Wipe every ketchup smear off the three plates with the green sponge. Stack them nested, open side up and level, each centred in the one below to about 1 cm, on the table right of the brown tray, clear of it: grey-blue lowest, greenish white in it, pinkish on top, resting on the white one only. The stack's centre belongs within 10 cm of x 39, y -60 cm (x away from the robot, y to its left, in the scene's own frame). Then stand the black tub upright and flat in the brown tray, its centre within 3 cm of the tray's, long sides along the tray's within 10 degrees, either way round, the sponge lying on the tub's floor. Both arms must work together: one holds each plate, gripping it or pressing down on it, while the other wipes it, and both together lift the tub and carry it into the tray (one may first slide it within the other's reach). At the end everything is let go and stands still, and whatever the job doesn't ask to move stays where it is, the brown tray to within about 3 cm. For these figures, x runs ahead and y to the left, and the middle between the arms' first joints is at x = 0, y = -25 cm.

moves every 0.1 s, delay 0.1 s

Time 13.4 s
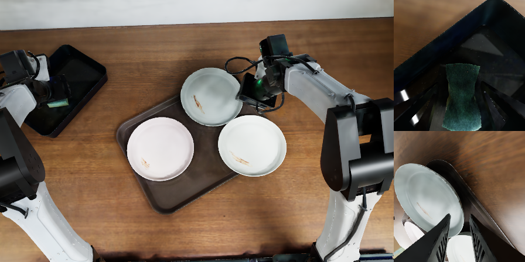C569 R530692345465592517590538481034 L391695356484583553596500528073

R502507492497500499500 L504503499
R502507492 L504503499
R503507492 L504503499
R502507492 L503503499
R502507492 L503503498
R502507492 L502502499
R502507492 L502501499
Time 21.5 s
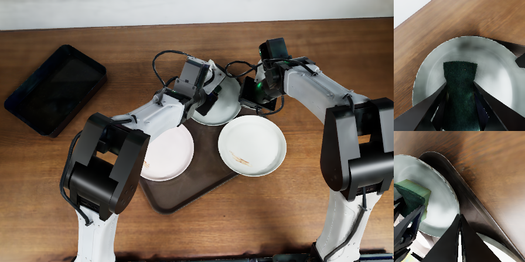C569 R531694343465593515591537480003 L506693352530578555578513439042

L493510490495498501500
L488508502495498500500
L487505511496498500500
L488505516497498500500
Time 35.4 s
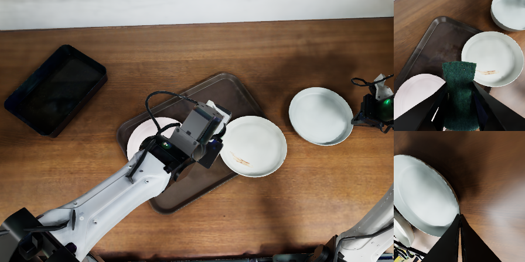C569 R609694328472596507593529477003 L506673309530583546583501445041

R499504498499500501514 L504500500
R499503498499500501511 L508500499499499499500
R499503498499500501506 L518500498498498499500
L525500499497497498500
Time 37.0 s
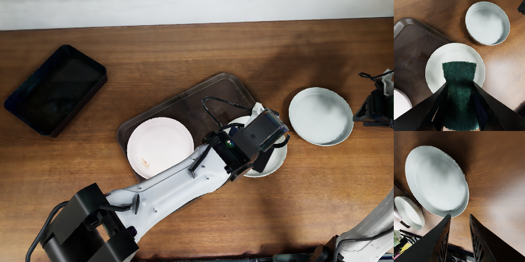C569 R606683324469595501593530478032 L534672304534585540586489450041

R461480488500499496500 L501505505
R463481489500500495500 L502505505
R464480489501500495500 L502505505
R464480490501500495500 L502505505
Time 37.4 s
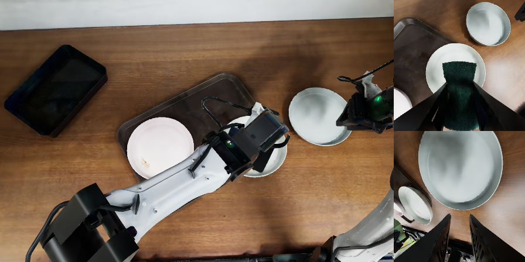C569 R592680319470595496594529482032 L534672304534585540586489451041

R465481489501500495500 L502505505
R464482489501501495500 L502505505
R464482489501501496500 L501504503
R464482489501501496500 L501501502
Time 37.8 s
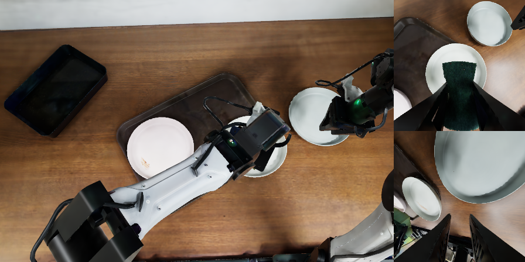C569 R580677315472596494595527485032 L534673305533586540587490452041

R466483489501501496500
R469484490501501496500
R477486493502502496500
R482490494502503496500 L500501500500500500506
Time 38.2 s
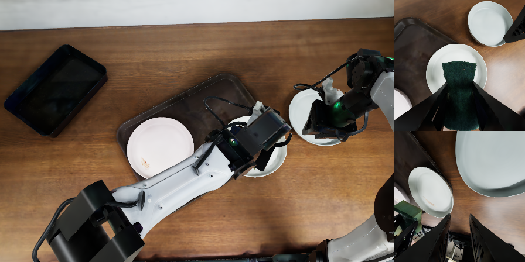C569 R568674311473596491596525487032 L534673305532586541587490452041

R484493494502503497500
R486494495502502497500
R490496497502502497500
R494497499503502497500
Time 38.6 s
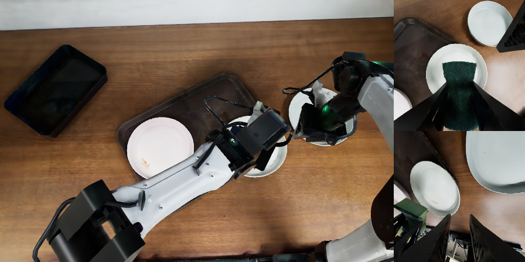C569 R563675309474596490596524486032 L534673305532586541587490452040

R496499500503502498500
R496499500503501498500
R497496500503501498500
R497496500503501498500
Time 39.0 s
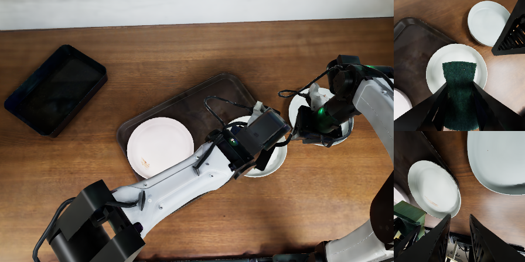C569 R562677309474596490596524486032 L534673305532586541587490452040

R497497500503501498500
R497496500503501498500
R498494500503501498500
R499492501503501498500
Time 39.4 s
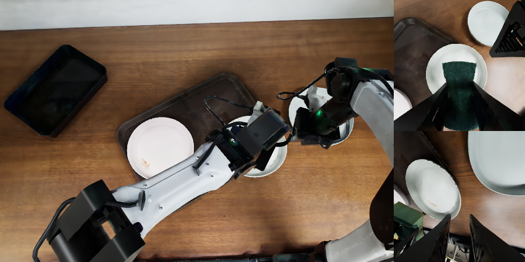C569 R561679309475596490596524486032 L534673305532586541587490452040

R499492502503501498500
R499491502503501498500
R499491502503501498500
R499491502503501498500
R499491502503501498500
R499491502503501498500
R499492502503501498500
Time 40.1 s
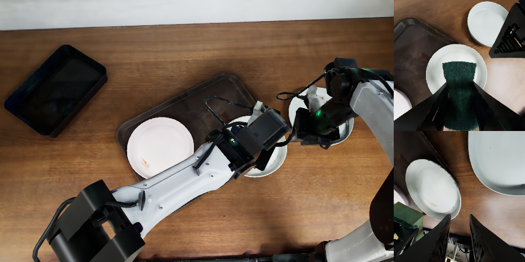C569 R561679309475596490596524486032 L534673305532585541587490452040

R499493502503501498500
R500496501
hold
hold
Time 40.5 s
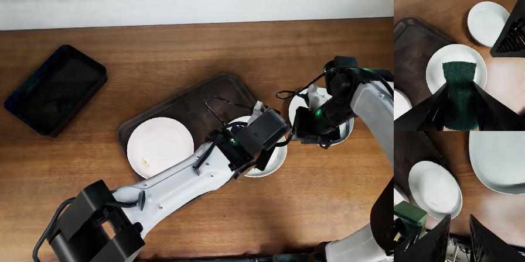C569 R561677309476597492596523485032 L534673305532585541587490452040

hold
hold
hold
hold
hold
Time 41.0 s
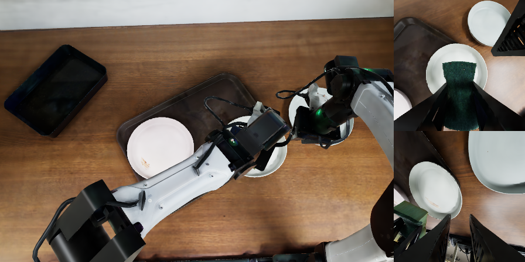C569 R561677309476597493596522485032 L534674305532586541587490452040

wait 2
R499506499
R499511499
R498516497
R497519496
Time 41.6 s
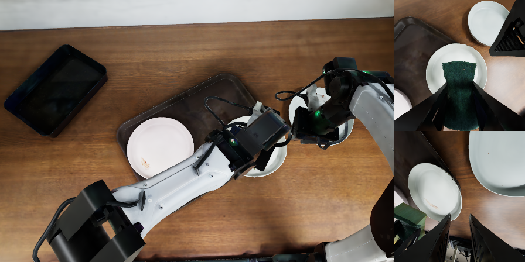C569 R561679310477597495596522486032 L534674305532586541587490452040

R497521495
R498521495497500500500
R499518495496500500500
R498517496496500501500
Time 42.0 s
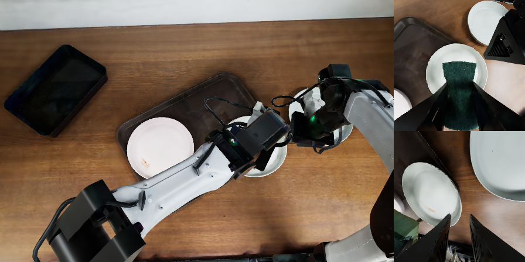C569 R560683309477597496596523486032 L534674305532586541587490452040

R498518496496500501500
R498519495496500501500
R498517494495500500500
R498517495495500500500
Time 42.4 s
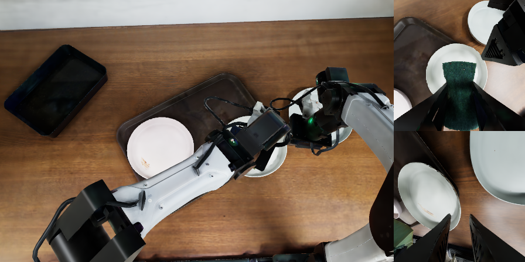C569 R560686309477597497596523487032 L534674305532586541587490452040

R497517496495500500500
R498517495495500501500
R499514494495500501500
R499511495496500500500
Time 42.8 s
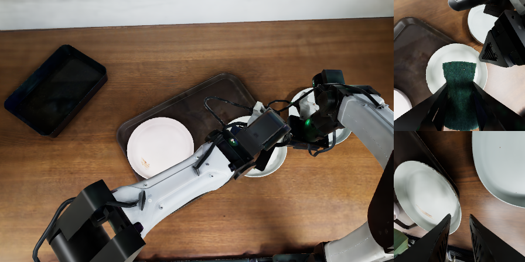C569 R559688309477597496597522487032 L534674305532586541587490452040

R499510496496500500500
R500510496496500500500
R500509496496501501500
R500509496496501501500
R500509496496500501500
R500509496496500500500
R501509496496500500500
R501509496496500500500
R500509496496500501500
R500509496496500501500
R500509496496500501500
R500509496496500500500
R501509496496500500500
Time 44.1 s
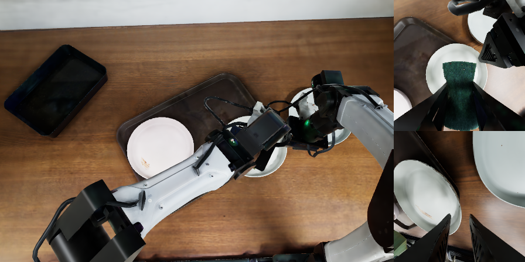C569 R559689309477597496597522487032 L534674305532586541587490452040

R501508497497500500500
R500507497
R500506497
R500506497
R500506497
R500506497
R500506497
R500506498
R500506498
R500505498
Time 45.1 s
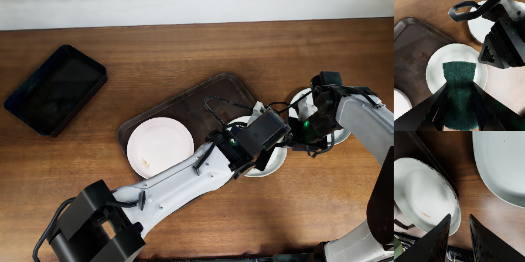C569 R559690308477597494597522486032 L534674305532586541587490452040

R500504498
R500504498
R500503499
R500503499
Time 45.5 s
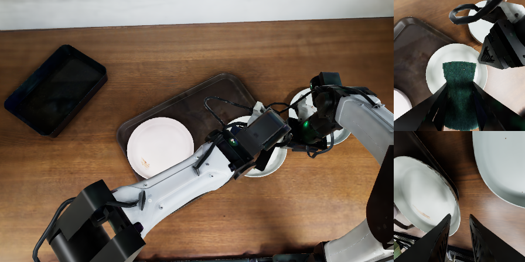C569 R559690308477597494597522486032 L534674305532586541587490452040

R501502499
R500502499499500500495 L500502501
R501502500499500500495 L501504502
R500502499499500500493 L501509503
R500502499499500500493 L502514504
R500502499499500500493 L501520505
